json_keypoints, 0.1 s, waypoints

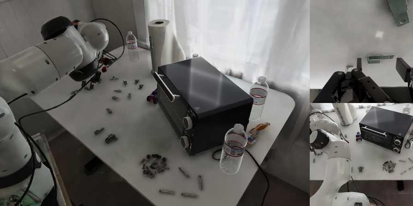R 321 518 18, -51 -31 -80, 47 -88 4, 61. Camera 190 -541 647, 35 70 -62, 86 -51 -9
{"arm": {"points": [382.5, 555.0, 114.2, 302.4, 553.6, 16.3, 340.4, 482.7, 19.2]}}

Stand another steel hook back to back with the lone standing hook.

{"arm": {"points": [383.3, 562.8, 116.9, 304.2, 563.0, 18.2, 343.2, 493.1, 19.2]}}
